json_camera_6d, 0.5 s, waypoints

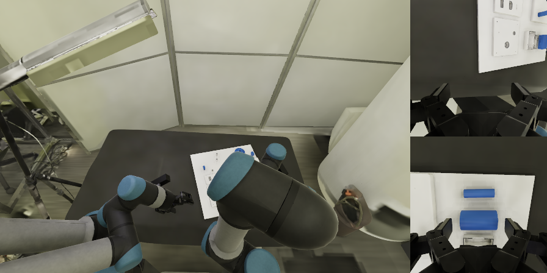R 281 248 999, -2 66 75, 26 73 -63, 76. L -92 294 817, 50 47 72, 84 -48 -27, 85. Camera 959, 2 -66 -75
{"right": {"position": [0.281, 0.248, 0.999], "rotation": [0.967, -0.182, 0.180, 0.255, 0.732, -0.632], "gripper": 0.076}, "left": {"position": [-0.092, 0.294, 0.817], "rotation": [-0.221, -0.737, 0.638, 0.835, -0.481, -0.267], "gripper": 0.085}}

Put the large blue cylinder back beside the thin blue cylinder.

{"right": {"position": [0.343, 0.196, 0.934], "rotation": [0.967, -0.182, 0.180, 0.255, 0.731, -0.633], "gripper": 0.085}, "left": {"position": [-0.092, 0.294, 0.817], "rotation": [-0.221, -0.736, 0.640, 0.835, -0.482, -0.266], "gripper": 0.085}}
